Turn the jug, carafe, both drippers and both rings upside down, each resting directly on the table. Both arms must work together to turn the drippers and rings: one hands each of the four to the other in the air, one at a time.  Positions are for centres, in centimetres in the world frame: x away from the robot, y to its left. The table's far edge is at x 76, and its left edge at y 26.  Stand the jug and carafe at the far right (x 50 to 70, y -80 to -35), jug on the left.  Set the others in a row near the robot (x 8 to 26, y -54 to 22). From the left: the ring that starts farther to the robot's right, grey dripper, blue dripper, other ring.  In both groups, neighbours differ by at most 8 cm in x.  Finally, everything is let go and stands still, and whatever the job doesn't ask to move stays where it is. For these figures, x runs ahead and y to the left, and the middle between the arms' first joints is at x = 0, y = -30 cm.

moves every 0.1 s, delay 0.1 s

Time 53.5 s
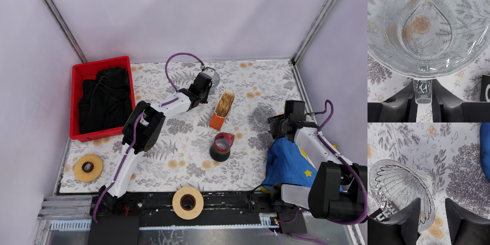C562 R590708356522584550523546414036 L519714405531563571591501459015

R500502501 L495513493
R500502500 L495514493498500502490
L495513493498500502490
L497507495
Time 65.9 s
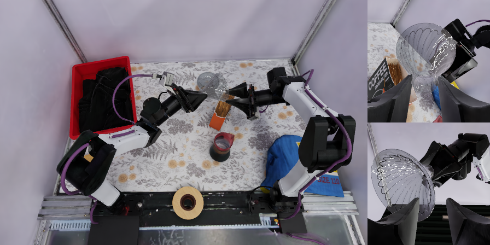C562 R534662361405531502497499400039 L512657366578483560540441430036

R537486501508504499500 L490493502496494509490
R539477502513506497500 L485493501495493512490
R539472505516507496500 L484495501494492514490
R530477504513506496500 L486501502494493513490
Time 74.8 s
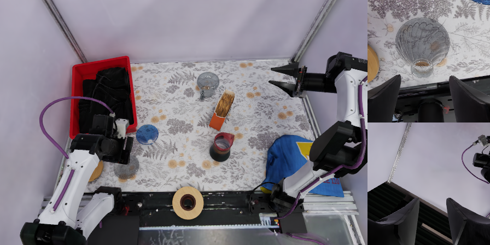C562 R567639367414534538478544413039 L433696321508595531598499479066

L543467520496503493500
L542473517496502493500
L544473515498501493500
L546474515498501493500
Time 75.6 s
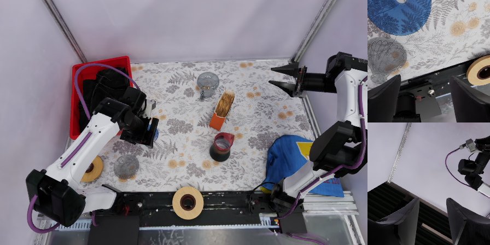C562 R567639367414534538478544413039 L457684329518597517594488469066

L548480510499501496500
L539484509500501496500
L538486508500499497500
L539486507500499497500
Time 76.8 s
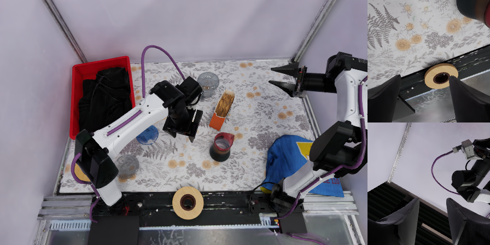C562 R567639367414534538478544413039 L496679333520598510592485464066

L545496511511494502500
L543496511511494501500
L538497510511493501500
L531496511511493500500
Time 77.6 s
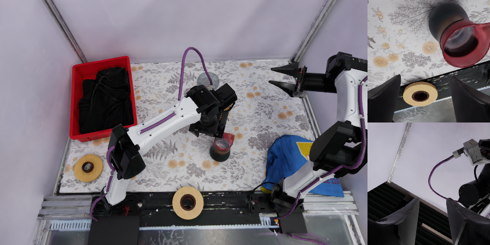C562 R567639367414534538478544413039 L517681334514597521594493467066

L516493510508496498500
L514494509508496498500
L514494508508496498500
L516493508508497498500
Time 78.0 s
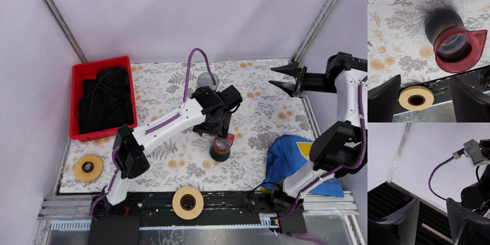C562 R567639367414534538478544413039 L520682335513596524595495469066

L515492508508497498500
L512492508507498498500
L507492507507498498500
L506491507506498498500
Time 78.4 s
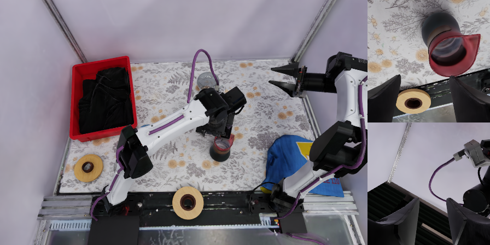C562 R567639367414534538478544413039 L522682335513596526595495470066

L506491507506498498500
L507491507506498498500
L506492506505499498500
L504496504503499499500
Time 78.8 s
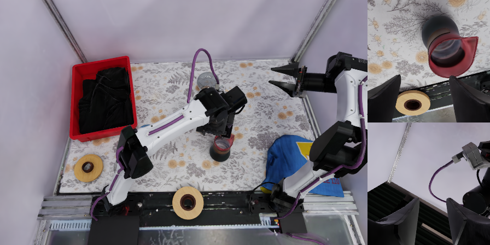C562 R567639367414534538478544413039 L523681336513595528595496471066

L502499503
L502500502
hold
hold
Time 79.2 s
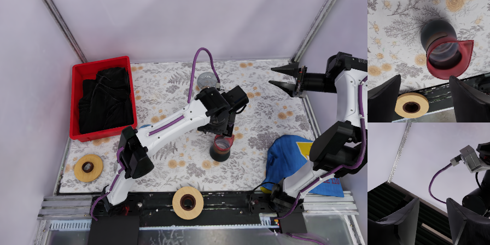C562 R567639367414534538478544413039 L524680337513594531596496471066

hold
hold
L501511499500500499468
L502521499500500499468
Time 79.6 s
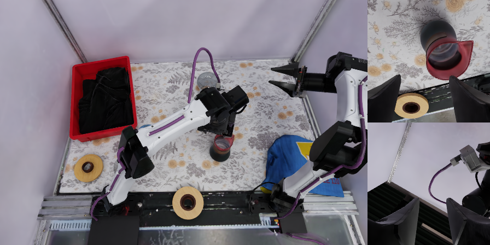C562 R567639367414534538478544413039 L524680337513594531596496471062

L502522499500500500477
L502518499
L505511500502501496500
L503515500502501497500
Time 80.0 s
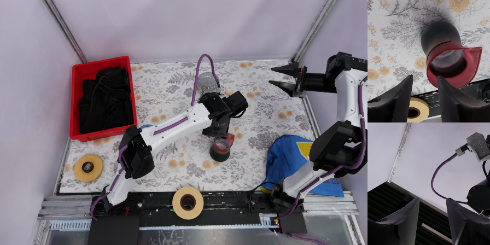C562 R567639367414534538478544413039 L524688337512595530596497472035

L502512499
L503504500502500496500
L503501500502500496500
L501500500502500497500
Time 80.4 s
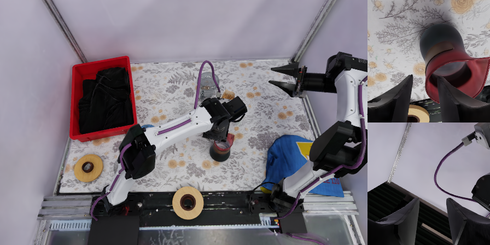C562 R567639367414534538478544413039 L525694337512595530596497471035

L500501499
L500502499
L499502498
L498500498
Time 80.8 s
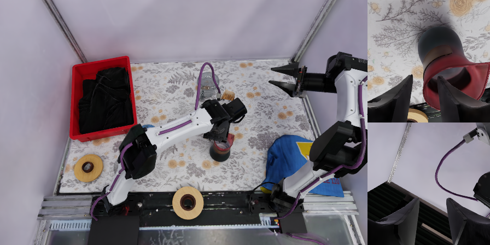C562 R567639367414534538478544413039 L525695337512595530596497471035

L498498498
L498496499
L497495498
L497495498
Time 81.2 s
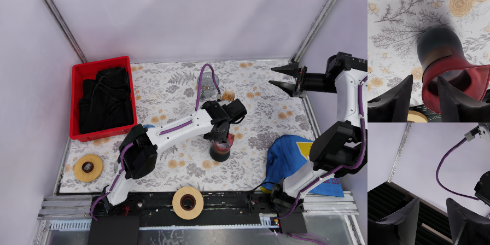C562 R567639367414534538478544413039 L526697337513594530596496471035

L497495498
L497495498
L499493499
L500494500
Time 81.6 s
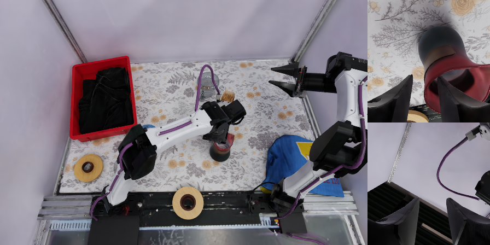C562 R567639367414534538478544413039 L525697337513594531596497471035

L501497500
L500501500
L499503500
L499502500
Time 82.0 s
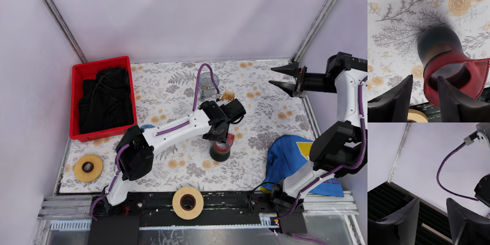C562 R567639367414534538478544413039 L525695337514594532596495471035

L499502500
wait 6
R493503497500498499540 L500502500500500500466
R485506494501495499540 L500502500500500500466
R473511489501492498535 L500502500500500500479
R461515483502488496509 L499503500499500501495
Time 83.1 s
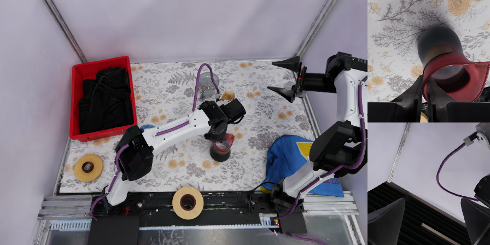C562 R567639367414534538478544413077 L525695337515594532596495471006

R459515481503487495505 L500502501500500500495
R465511482505489495500 L500502501500500500495
R472511485506491494500
R483510489505494495500 L501497500
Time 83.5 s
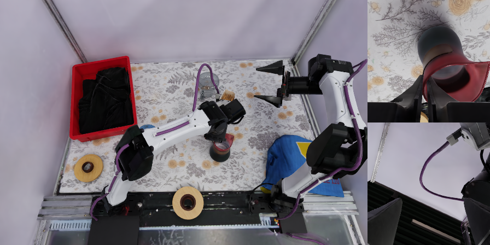C562 R554643362409534526491543410086 L525695337514594532596495471006

R490508494504497495500 L501493500
R496507496503499495500 L497479501499501498495
R498507496502499495500 L493465503497501495495
R498506496502499496500 L494462502498501494495
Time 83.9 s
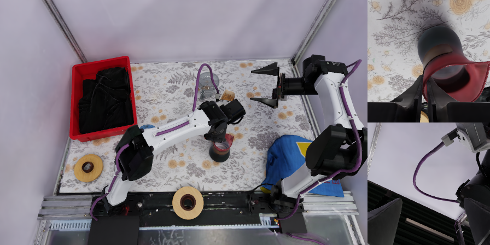C562 R551643361409534523494546411086 L525695336514594531596496471006

R497506496501499496500 L492452504497503488495
R497505496501500496500 L487444504498504484495
R498504497501500497500 L483434503497505481495
R499502498 L486443501498504483495
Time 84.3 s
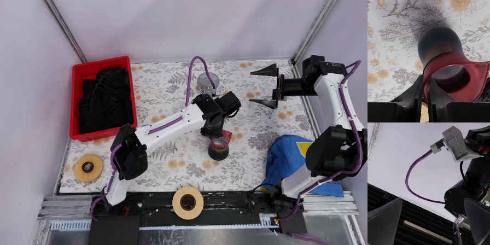C562 R551645360410536523496547412086 L521687338519594528595490471006

L485449498498506483495
R500502502 L485455496498507484495
L483454495498509482495
L486445503504508477495
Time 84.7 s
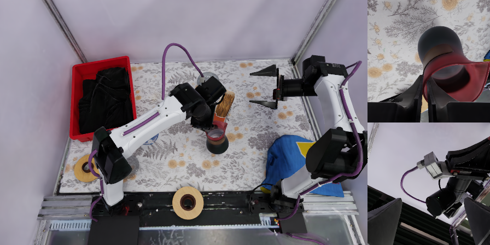C562 R550645360410537524497548413086 L515675339531591527593478470006

L490440508508508474495
L499450507509508477495
L513455517513507477495
L523461526516505478495
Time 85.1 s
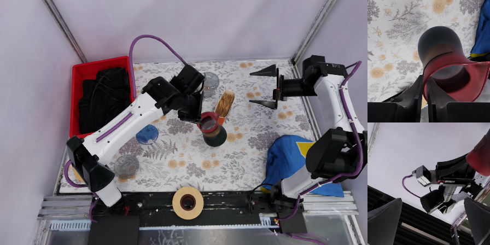C562 R550645360410537524496548412086 L509663341545584530588464467006

L523468525515504481495
L526466532517501481495
L530464536519500481495
L532463538520499481495
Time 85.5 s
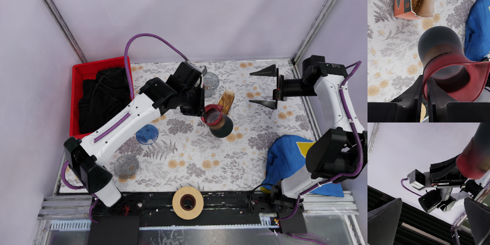C562 R550645360410537524496548412086 L513661347553577536584459464006

L532466540520497482495
L531472538517496484495
L529478534515496486495
L527480529512496488495
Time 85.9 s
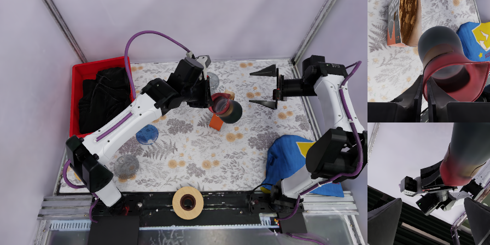C562 R550645360410537524496548412086 L520655356561563548579455459006

L524479524511497488495
L521477520510497488495
L519476517510498488495
L519476515509498489495
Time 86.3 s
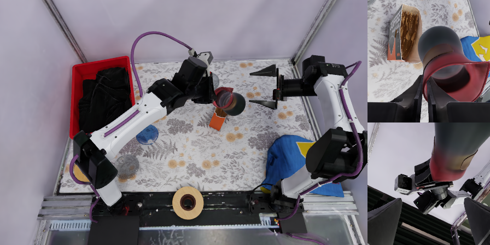C562 R550645360410537524496548412086 L523656361560559554580455460006

L519478514509499490495
L520479513508499490495
L519478512508499490495
L517477510507500490495
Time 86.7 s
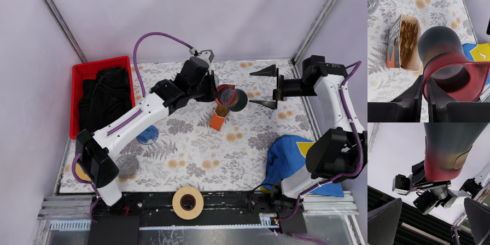C562 R550645360410537524496548412086 L525656364560555558580455460006

L514476508507500490495
L513476507506501491495
L512477506506501491495
L512478505506501492495
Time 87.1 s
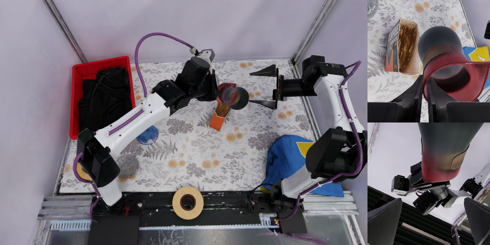C562 R550645360410537524496547412086 L526655365560553559579454460006

L511479505505501492495
L509483504504501494495
L507486502503501495495
L505490501502501497495
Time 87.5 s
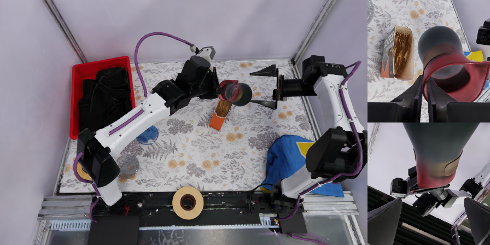C562 R550645360410537524496547412086 L528653366563549561577452459006

L503492500
L502494500
L501496500
hold
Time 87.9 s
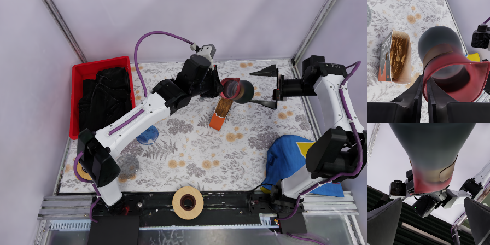C562 R550645360410537524496547412086 L529650367564546562576451458006

hold
L499503499
L499502499
L499502499
L499502498
L499502499
L499502499
L499502499
L499502499
R493503501 L499502499
R486507503502501500500 L499502499
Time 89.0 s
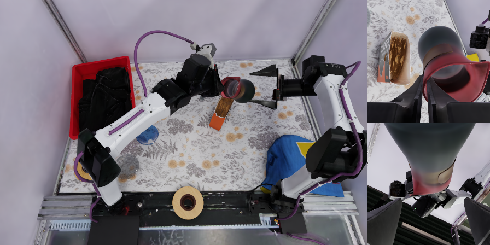C562 R550645360410537524496547412086 L529650367564546562576451457006

R477511506503501499500 L499502499
R475506508506502498500
R477499511509503497500
R483497512509504497500
